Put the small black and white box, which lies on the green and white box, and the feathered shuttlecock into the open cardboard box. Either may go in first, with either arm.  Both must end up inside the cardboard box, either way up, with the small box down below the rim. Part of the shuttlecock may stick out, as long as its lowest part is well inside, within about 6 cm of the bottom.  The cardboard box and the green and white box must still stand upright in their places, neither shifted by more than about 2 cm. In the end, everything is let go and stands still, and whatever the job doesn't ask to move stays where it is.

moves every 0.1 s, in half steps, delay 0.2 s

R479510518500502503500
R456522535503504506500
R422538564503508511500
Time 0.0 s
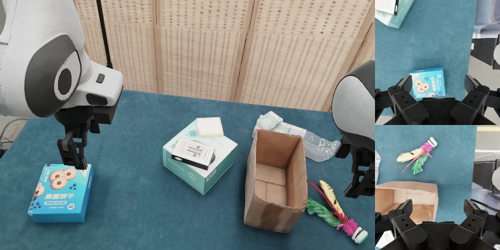C546 R576625336500600501486501401085e562542218 L449624350499600503491503400085e438543229

R397552586503510514500
R383562598503512517500
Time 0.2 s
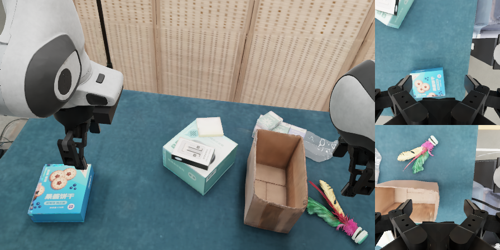C546 R573626339498600503485502401085e562541220 L449624350499600503491503400085e438543229

R378566605503512517500
R378568608501512518500
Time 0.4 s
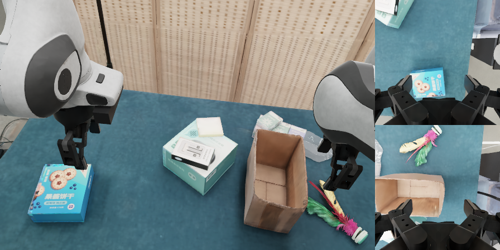C546 R565629345494600504483503402085e563539226 L449624350499600503491503400085e438543229

R378566608501514518500
R378564608500514520500
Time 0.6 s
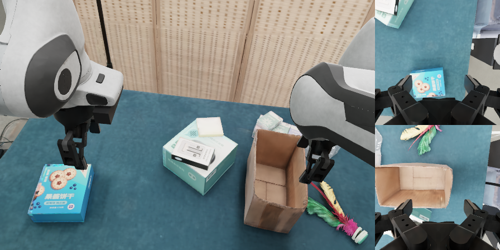C546 R557634352490599506480504402085e564537234 L449624350499600503491503400085e438543229

R378564608500514520500
R378564608501514518500
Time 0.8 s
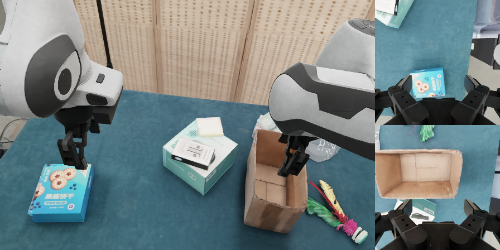C546 R548638359486599507477504403085e564535242 L449624350499600503491503400085e438543229

R380566609500514517500
R387566602500512517500
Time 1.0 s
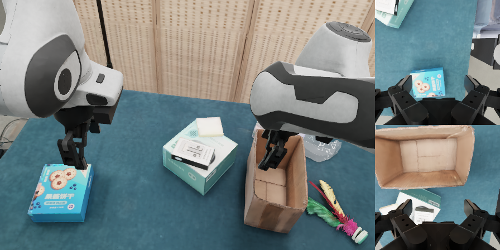C546 R540642366482598508474504403085e563534252 L449624350499600503491503400085e438543229

R393566596500512517500
R407564585500510517500
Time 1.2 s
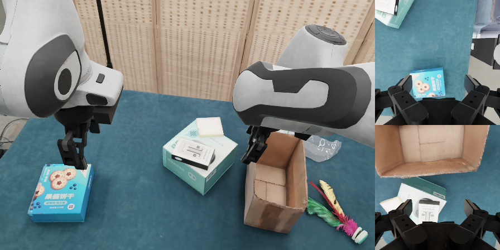C546 R532646372479597509472503404085e563534261 L449624350499600503491503400085e438543229

R417562575500510514500
R432560562500510511500
